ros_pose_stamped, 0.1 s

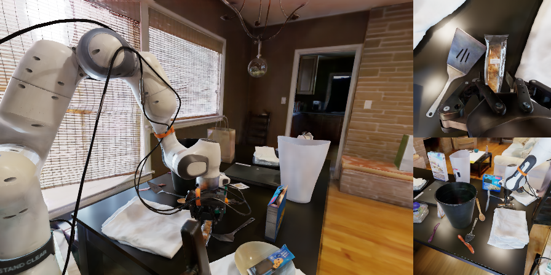R 511 -121 35, 0 -1 -100, -58 82 -1, 54. Camera 6 -610 534, 69 69 -20, 71 -70 3
pose: {position: {x: 0.5109, y: -0.1213, z: 0.0354}, orientation: {x: 0.304, y: -0.953, z: 0.004, w: 0.000}}
gripper: {position: 0.0537}

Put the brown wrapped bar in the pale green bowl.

pose: {position: {x: 0.5076, y: -0.1227, z: 0.0295}, orientation: {x: 0.306, y: -0.952, z: 0.000, w: 0.001}}
